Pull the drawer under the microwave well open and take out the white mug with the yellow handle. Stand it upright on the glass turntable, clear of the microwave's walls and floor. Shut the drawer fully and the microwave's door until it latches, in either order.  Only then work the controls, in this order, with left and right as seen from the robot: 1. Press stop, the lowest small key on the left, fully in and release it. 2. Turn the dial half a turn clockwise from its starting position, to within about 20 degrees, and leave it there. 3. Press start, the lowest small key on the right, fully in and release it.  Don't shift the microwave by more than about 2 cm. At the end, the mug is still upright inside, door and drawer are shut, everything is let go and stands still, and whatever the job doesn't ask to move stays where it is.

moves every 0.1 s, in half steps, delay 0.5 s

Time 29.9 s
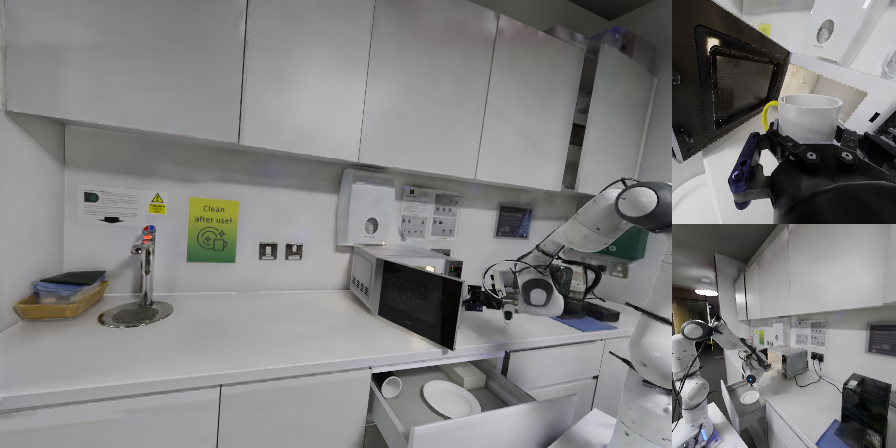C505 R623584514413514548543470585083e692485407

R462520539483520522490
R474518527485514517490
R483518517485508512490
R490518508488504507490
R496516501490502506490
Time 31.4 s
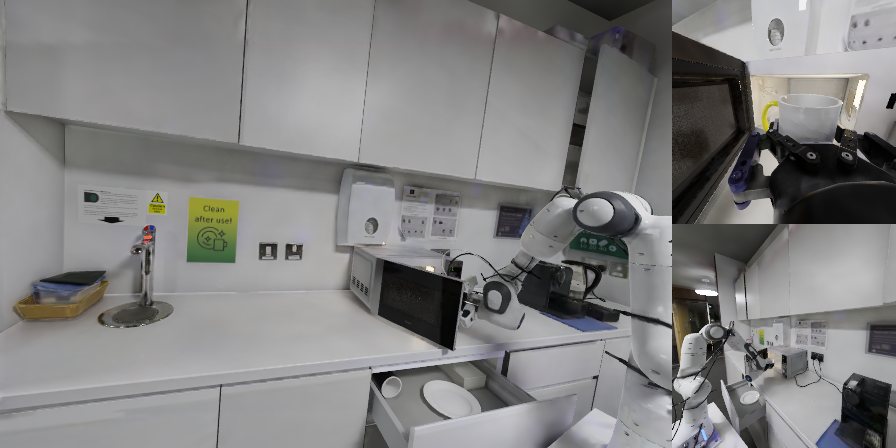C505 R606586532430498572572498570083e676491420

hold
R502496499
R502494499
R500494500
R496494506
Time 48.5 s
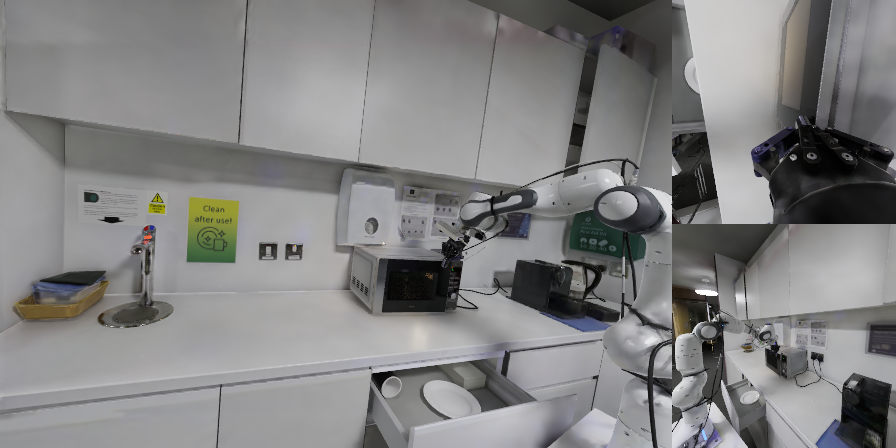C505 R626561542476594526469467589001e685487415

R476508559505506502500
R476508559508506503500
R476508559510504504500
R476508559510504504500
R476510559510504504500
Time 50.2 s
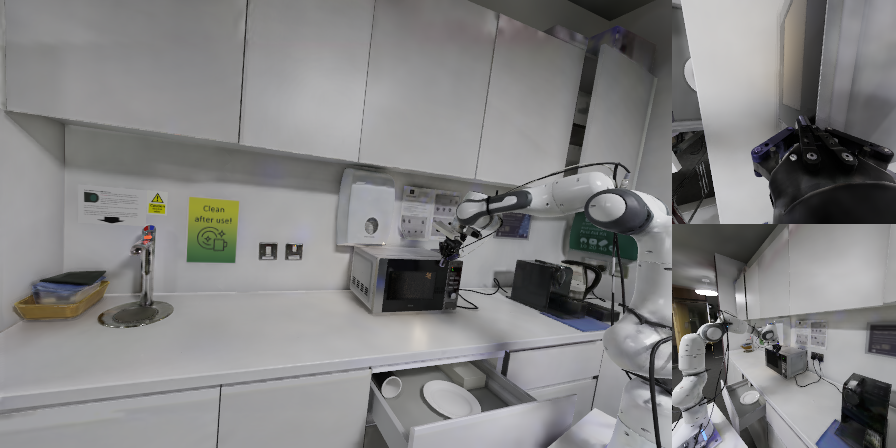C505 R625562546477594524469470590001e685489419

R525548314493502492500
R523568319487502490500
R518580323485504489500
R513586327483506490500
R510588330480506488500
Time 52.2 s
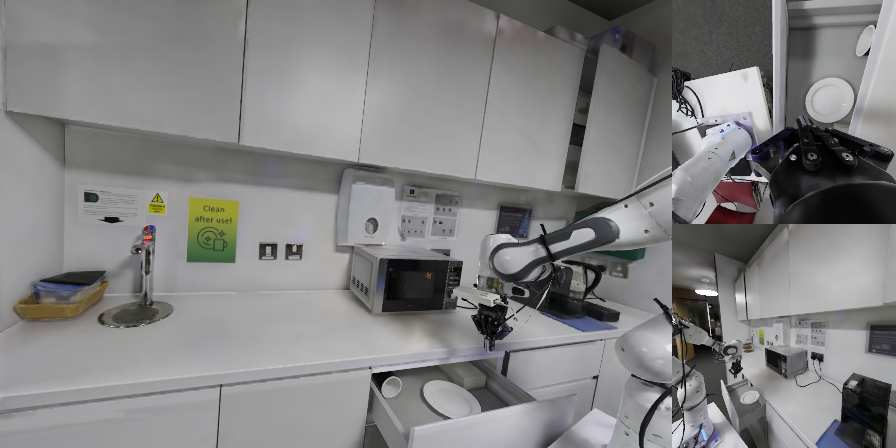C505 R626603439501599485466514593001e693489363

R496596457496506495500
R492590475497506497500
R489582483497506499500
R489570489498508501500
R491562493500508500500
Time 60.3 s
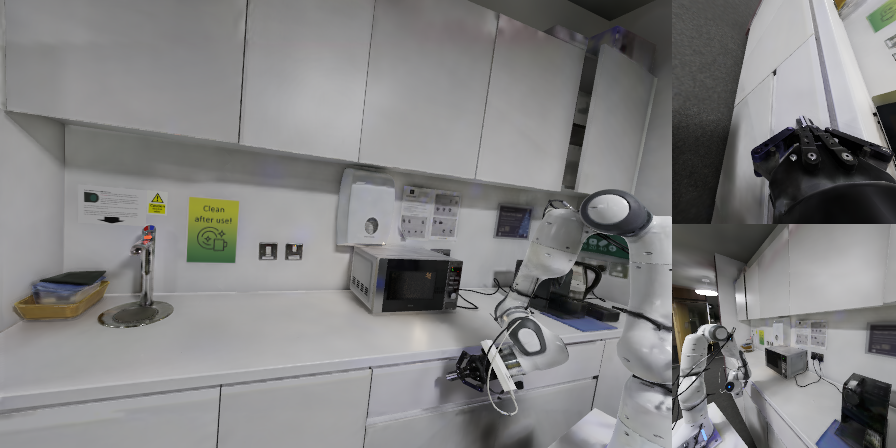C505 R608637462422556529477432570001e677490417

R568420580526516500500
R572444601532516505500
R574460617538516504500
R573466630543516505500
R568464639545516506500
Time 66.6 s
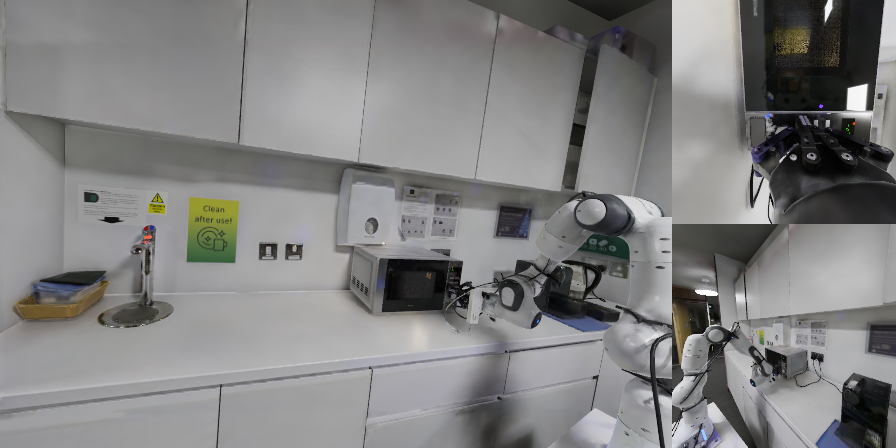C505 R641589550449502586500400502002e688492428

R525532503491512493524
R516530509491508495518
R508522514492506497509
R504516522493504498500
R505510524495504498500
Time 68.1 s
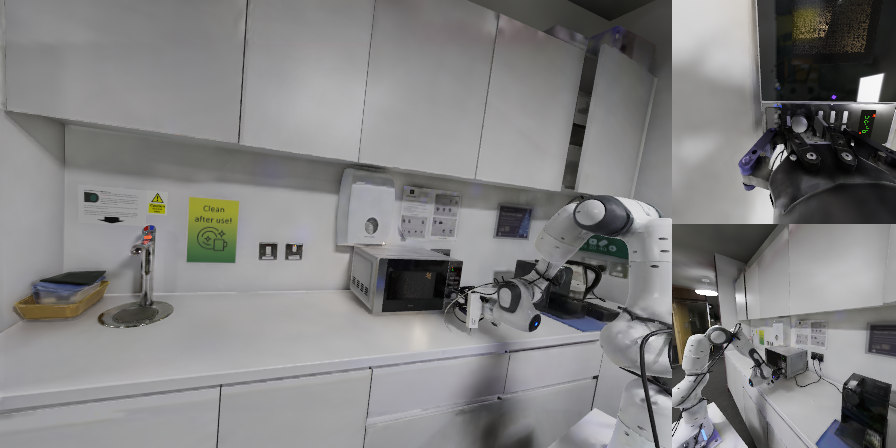C505 R646596552457508590497400507045e690493431

R510506504
R510506504
R508504503
R503504501
R500502500
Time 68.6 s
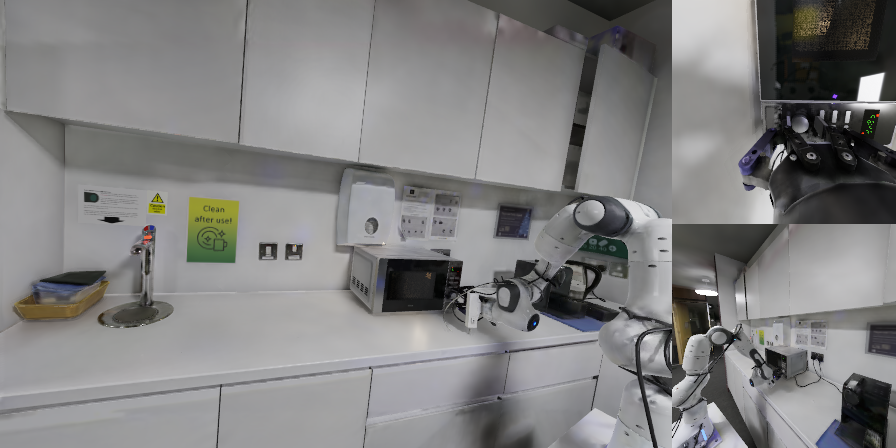C505 R646597553458508590497400508045e691494432

hold
hold
hold
R504500500
hold
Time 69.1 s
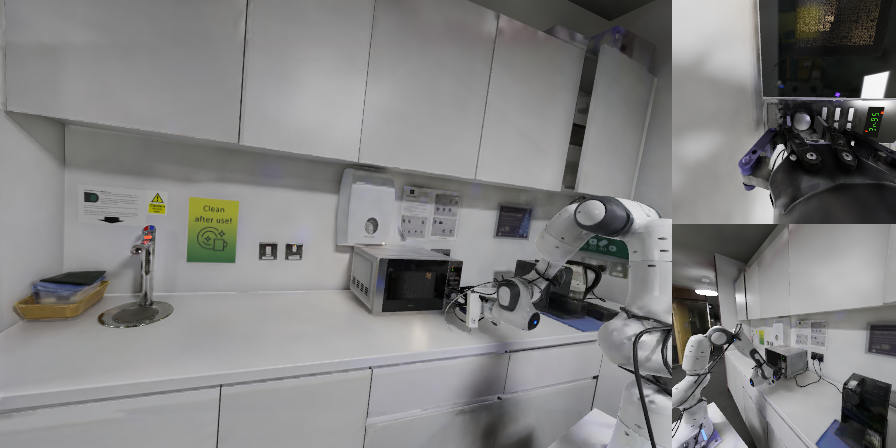C505 R647597553459510590496401509045e692494432

hold
hold
hold
hold
R503500501501502502485
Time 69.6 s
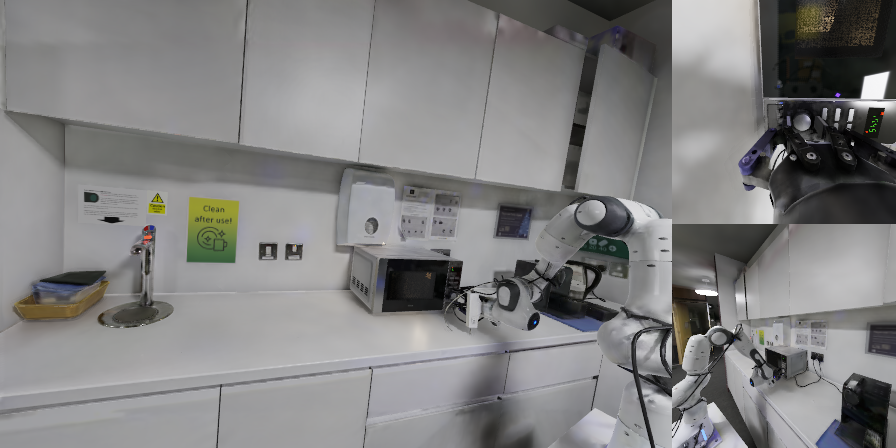C505 R647597553458510590496401509045e693494432

R503500501501502502485
R503500501501502502483
R501498502500502500493
R500500506500502500491
R499502513500500500491
R498502516492504518491
R497504519484506536490
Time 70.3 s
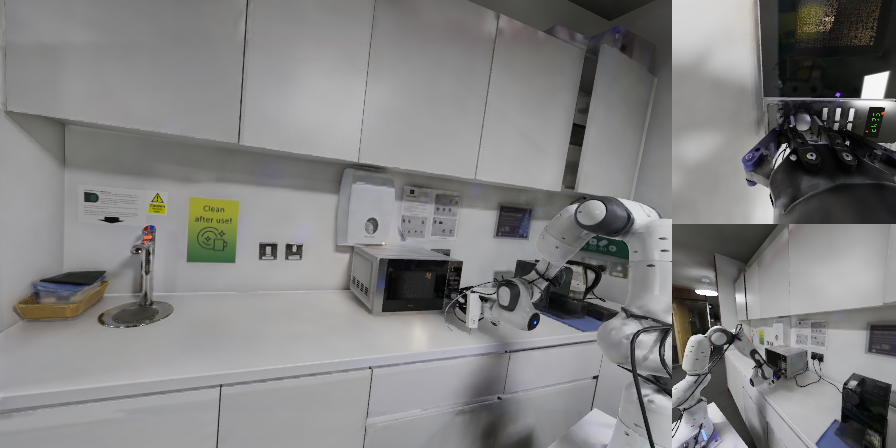C505 R647598553459510590496401509032e693494432

R497504520469510573490e502510516
R495504521455512599490e505510517
R495504521448514618490
R495504521442516626490
R495504521442514631490
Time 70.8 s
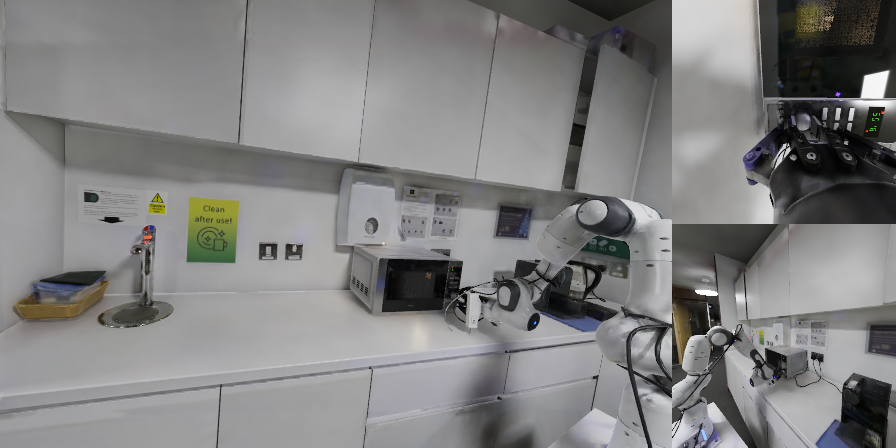C505 R647598553459510591498401510030e694494432

R495506519443514632490
R495506519443512632490
R495506519445510633490
R495506519445508633490
R495506519448506635490
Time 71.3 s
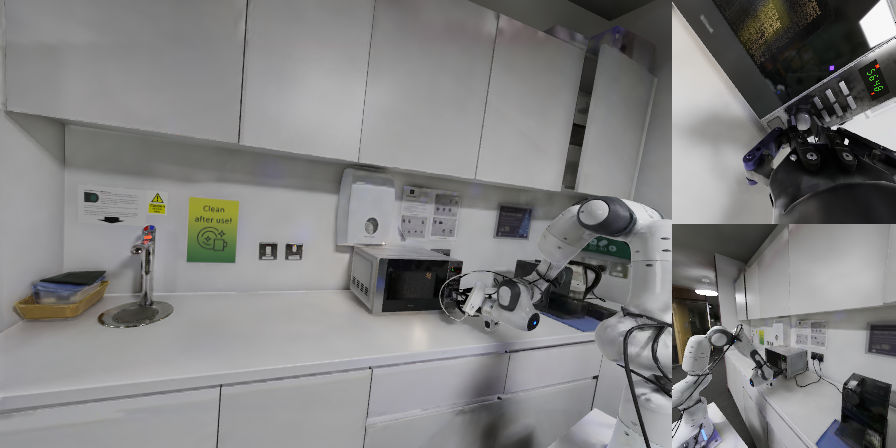C505 R647597554459509591554423532031e696494433

R495506519448504635490
R495504519450502634490
R494504517449500632490
R494504517451498631490
R494504517449496632490
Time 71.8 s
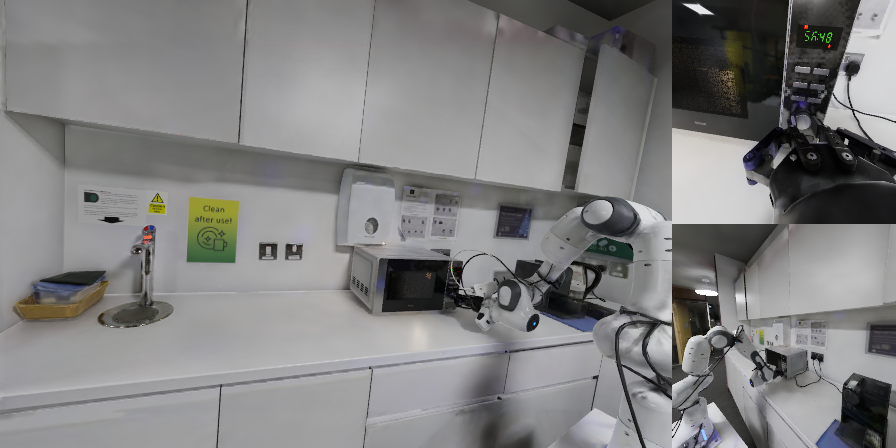C505 R647597554460509591592499540030e700495434

R494504517449496632490
R494504517454496617490
R494504517460494600490
R494504517474494566490
R493504516486492540490
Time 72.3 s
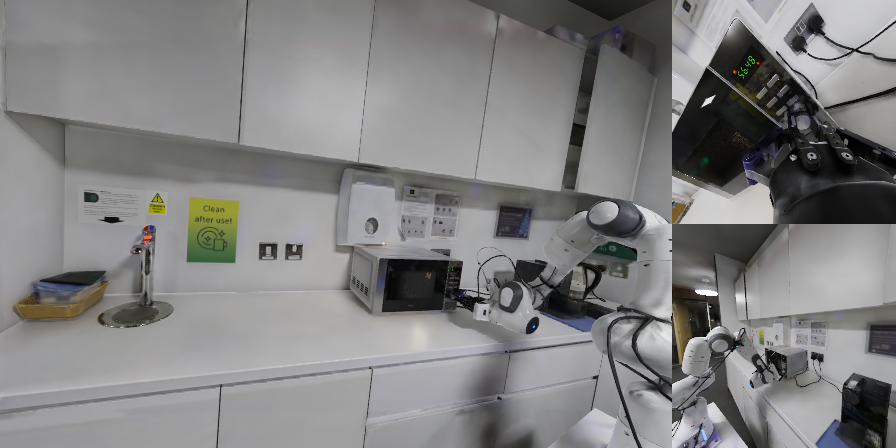C505 R647597554460506592561576521030e706498436

R493504516493492520490
R493504516498492512490
R493504516498492507490
R493504516500492504490
R493504516500492504490
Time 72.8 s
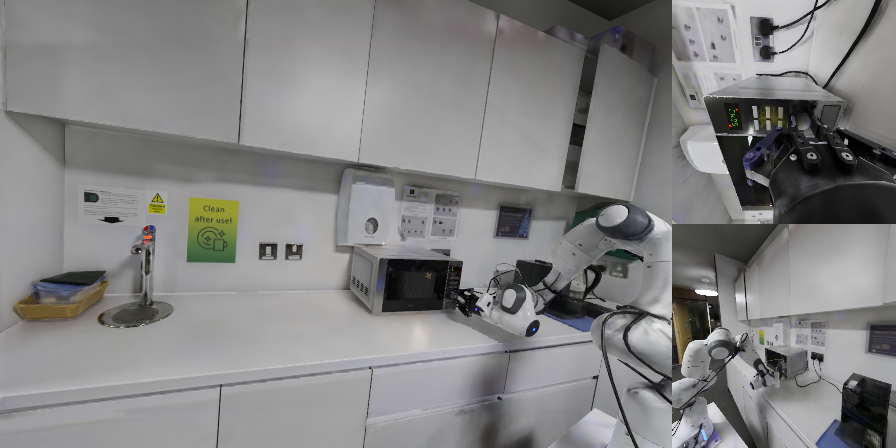C505 R647597554459504591505600498030e715501438

R493504516500492504490
R497502508500492504490
R497498499501492504490
R500498496501492504514
R501498491501492502512
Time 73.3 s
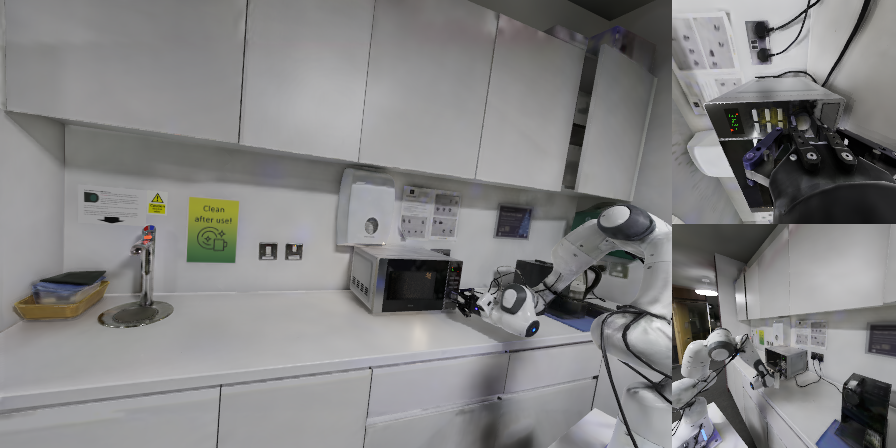C505 R647597554459503591499600496030e717502439

R503498480501492502512
R502498467501490502500e512492482
R493494455501488502500e508486476
R490492448500486500500
R488480453501482497481
R486468460502480493481
R486456465501476491469
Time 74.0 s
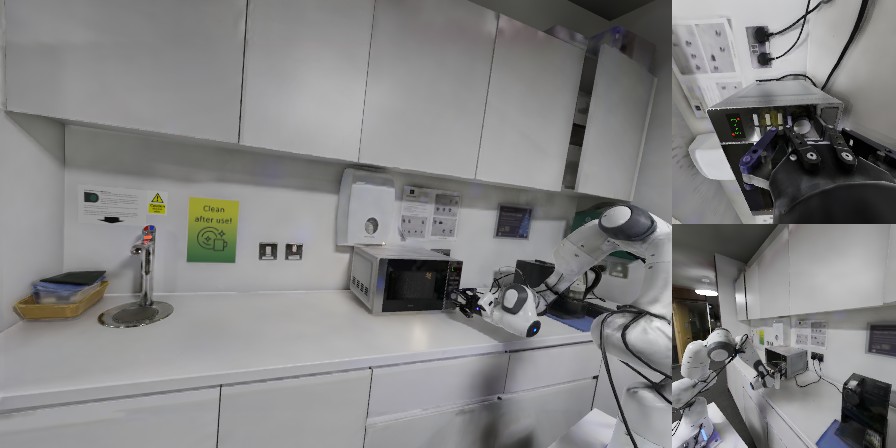C505 R649597554461503592498600496042e718502438

R485450467500474489479
R485454472500474489480e445450442
R484462476500476489490
R480478482498480490492
R479490489499482492500
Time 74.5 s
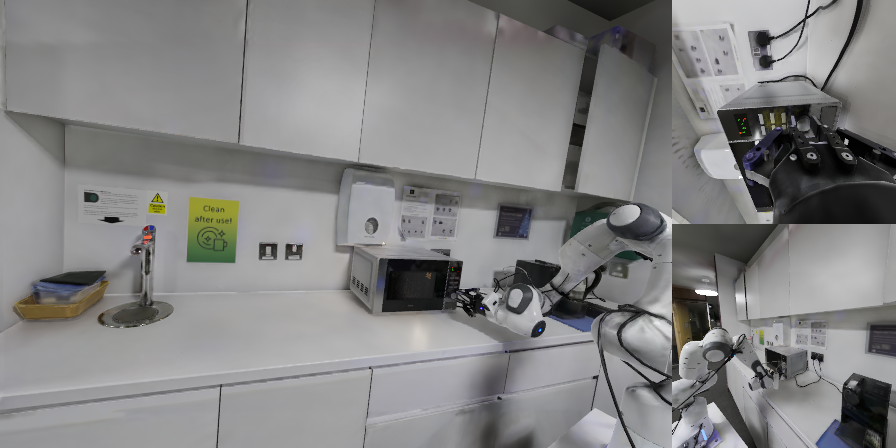C505 R651595552461503592497600495026e720501435

R476494494500484494500
R476496494500484496500
R476498492500484496500
R474500489499484496500
R474500489499484496500
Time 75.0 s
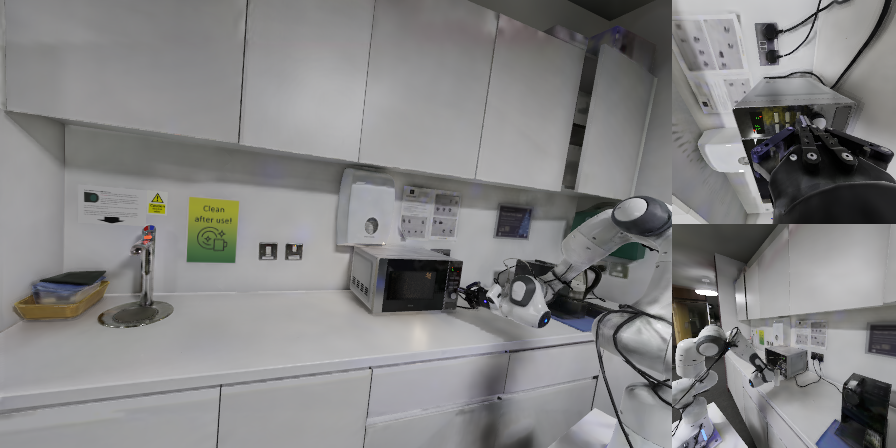C505 R652588551456505590500600495001e717496429

R474500489499484496500
R474500489500484496500
R477500490500486496500
R486500491501490497500
R493500494501494497500
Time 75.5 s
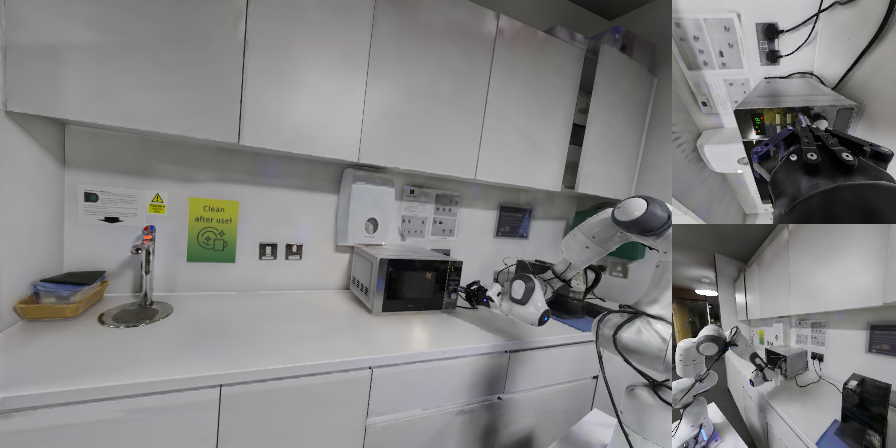C505 R652588552456505590501600495001e716496429

R498498494
hold
hold
hold
R499504503
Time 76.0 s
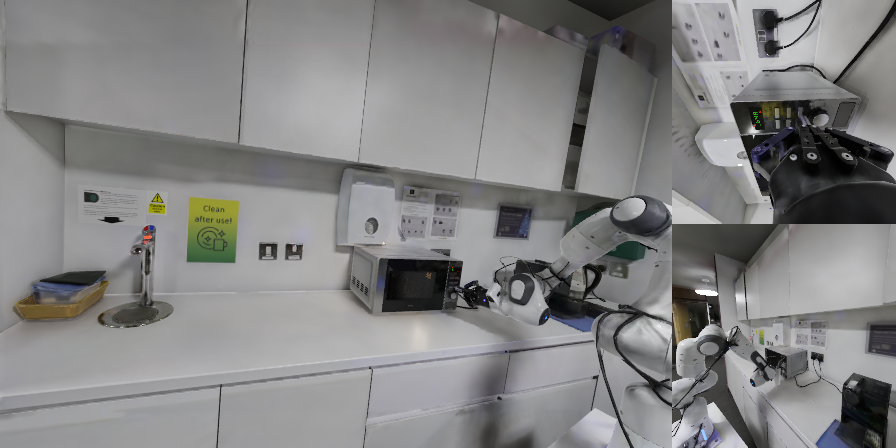C505 R649588551451506587502600495001e715495429

R498506507
R496504512
R495502519
R494500524
R494504524
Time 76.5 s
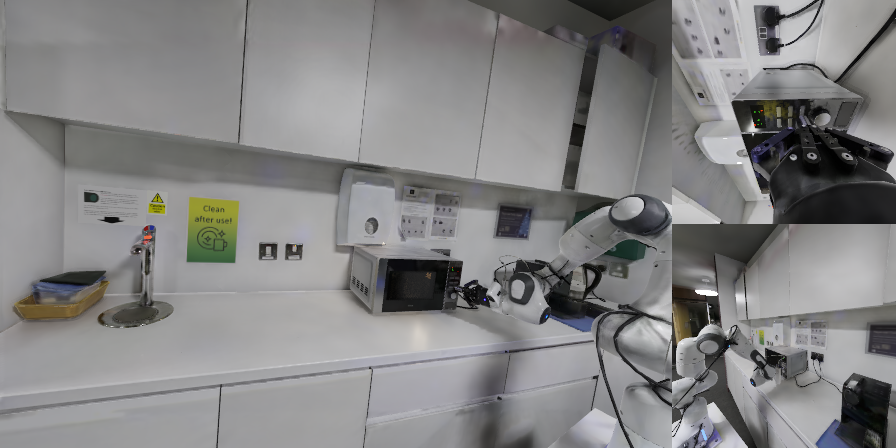C505 R649587551450506586503600495001e714495428

R494506524
R494510524
R496512523
R495514521
R495516521
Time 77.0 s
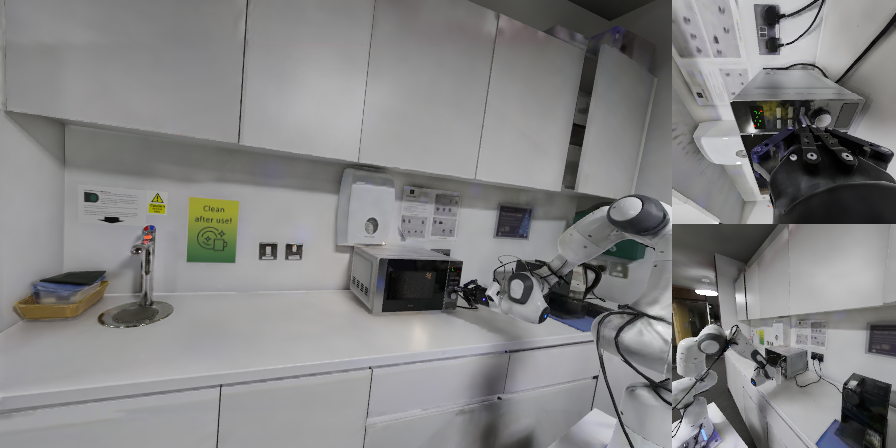C505 R648587552450506586504600495001e713495429

R495516521
R495516521
R500500500
hold
hold
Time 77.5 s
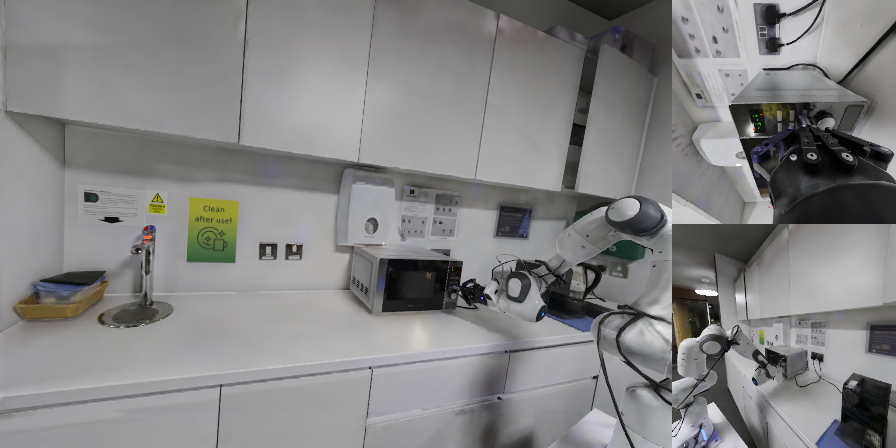C505 R648587554450506586503600495001e713496430

hold
R506498489
R512494480
R524488458
R537482440
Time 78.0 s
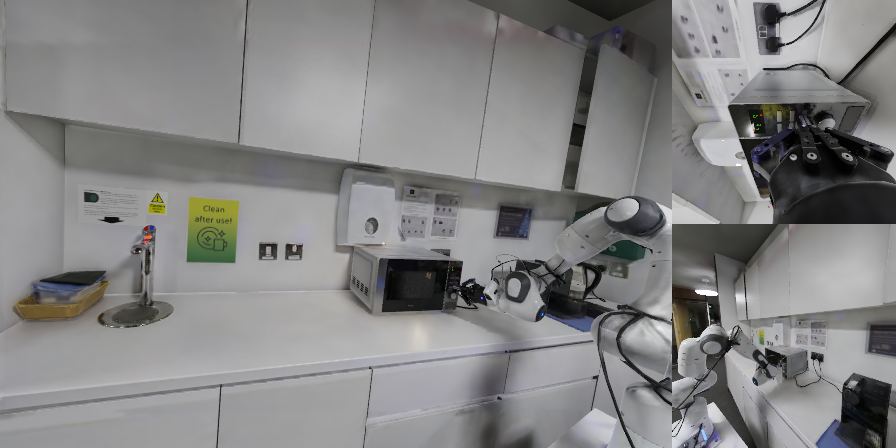C505 R648587555450506586503600495001e713495430

R544476427502500499516
R547474417503500497516
R545472413503498497540
R543470412502498495540
R535474420502498493540
R532474429503498490540
R526474447503498490540
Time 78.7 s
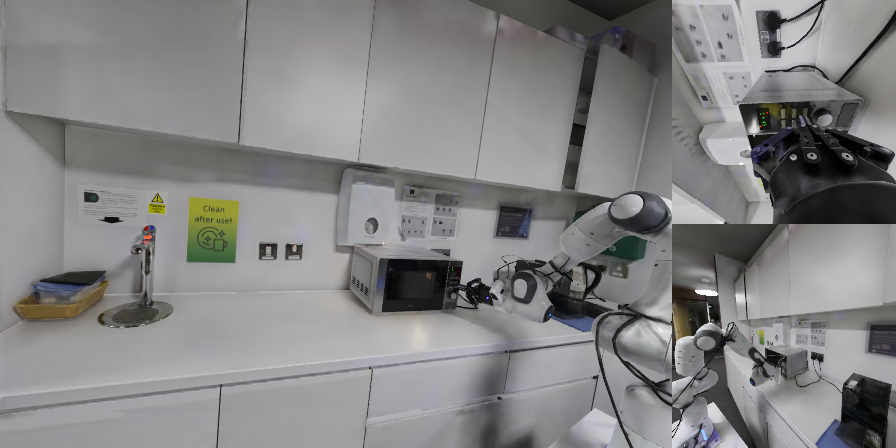C505 R652584549450506587501600494007e707491423

R519476460504500494540
R509482473504500499539e455506462
R504490483504500500530e486502482
R503496490503500503521
R502502495503500503512
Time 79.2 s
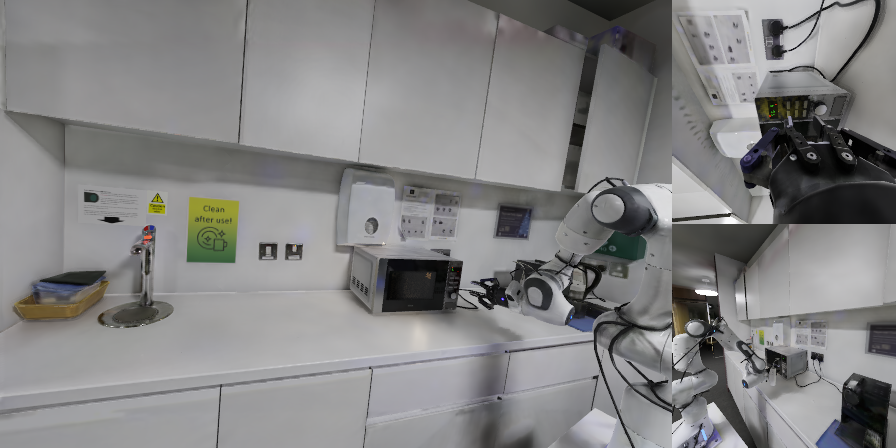C505 R658581537450506586501600494045e681486407

R502504495
R500504496
R499504496
hold
hold
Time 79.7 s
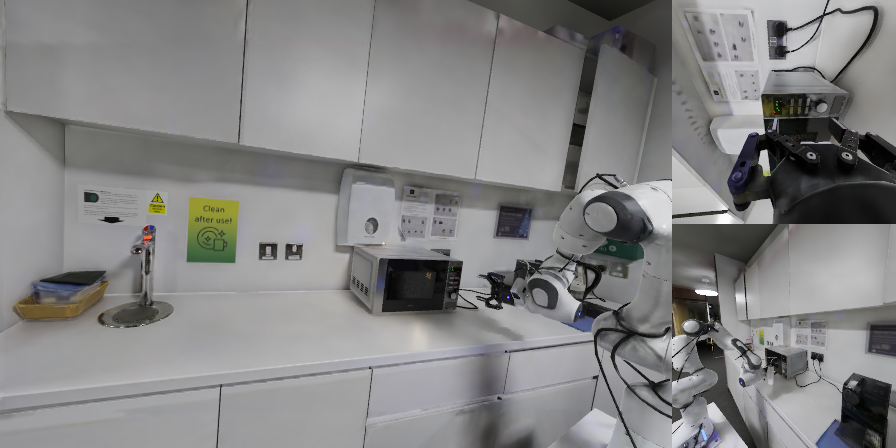C505 R660578534450508586505600494087e669488399

hold
R501500504
R503500503
R503498503
hold
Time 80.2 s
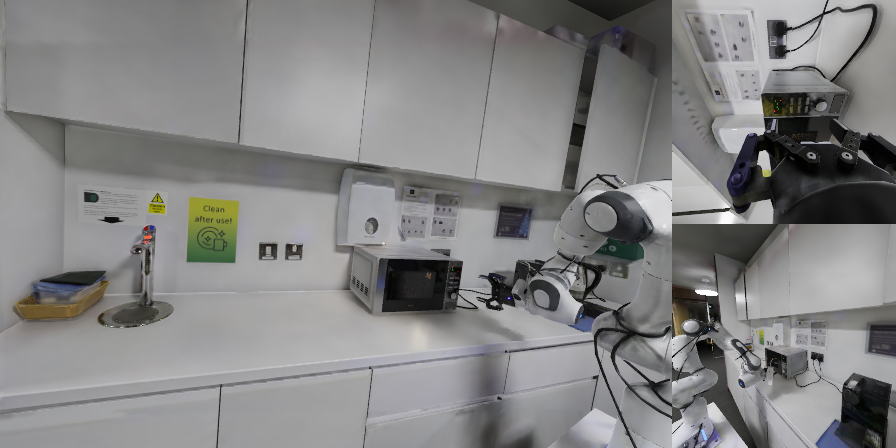C505 R660578533449507586503600494088e670487399

hold
hold
hold
hold
hold
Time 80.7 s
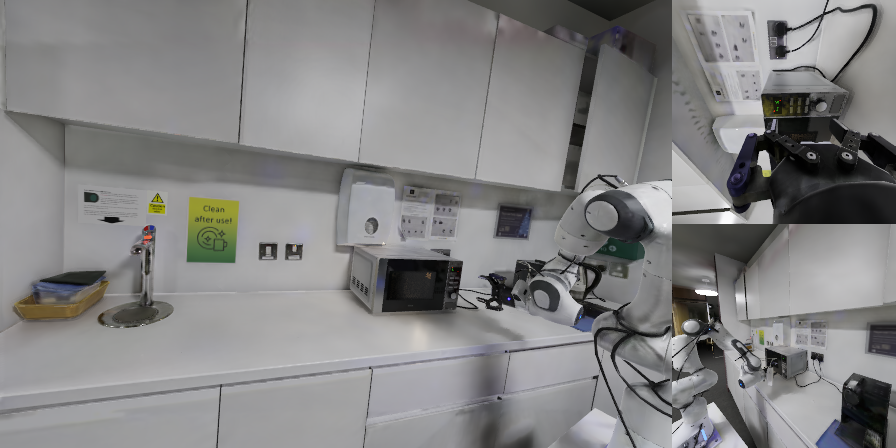C505 R660578533450506586503600495088e671487400

hold
hold
hold
hold
hold
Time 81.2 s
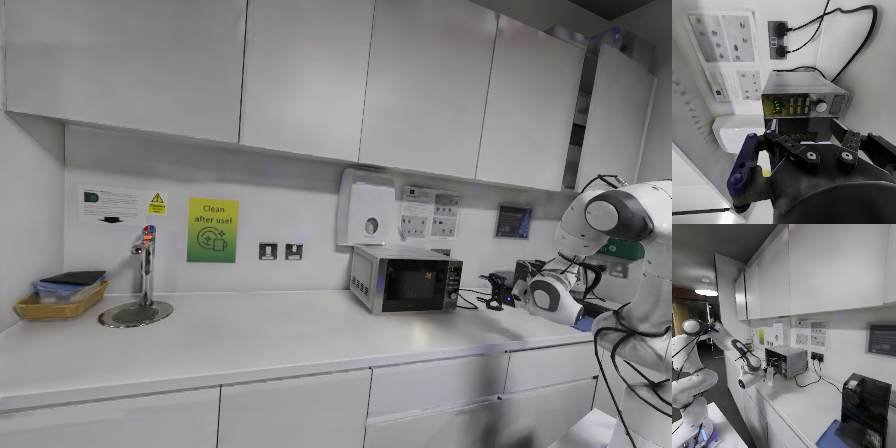C505 R660578533450506586503600495088e671487400

hold
hold
hold
hold
hold
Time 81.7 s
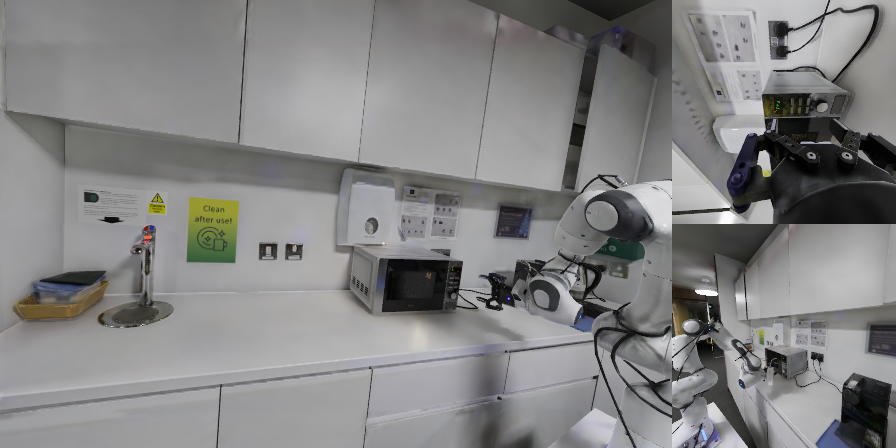C505 R660578533450505586503600496088e671487400

done
